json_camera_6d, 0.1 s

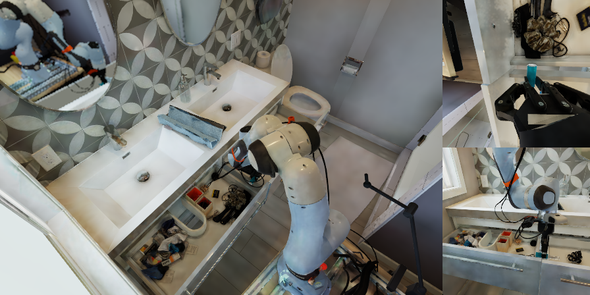R 185 167 1391, 19 74 64, -74 -32 59, 22. Camera 1043, 0 -65 -76
{"arm": {"position": [0.185, 0.167, 1.391], "rotation": [-0.643, 0.588, -0.491, -0.741, -0.316, 0.593], "gripper": 0.022}}

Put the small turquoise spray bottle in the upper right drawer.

{"arm": {"position": [0.228, 0.126, 1.443], "rotation": [-0.630, 0.591, -0.504, -0.764, -0.351, 0.542], "gripper": 0.000}}
